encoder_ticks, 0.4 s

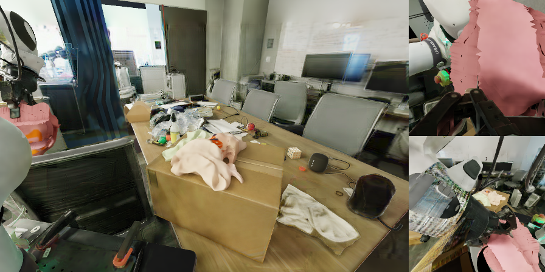R joints 39 19 4 -97 3 72 98, 311 310 447, -56 -41 -72, 58 42 -70, 47. Camera -41 -345 632, 87 20 -45, 22 -98 0
2489,2269,2098,940,2077,2872,3158,47

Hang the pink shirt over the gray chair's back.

2499,2079,2105,685,2104,2994,3174,7
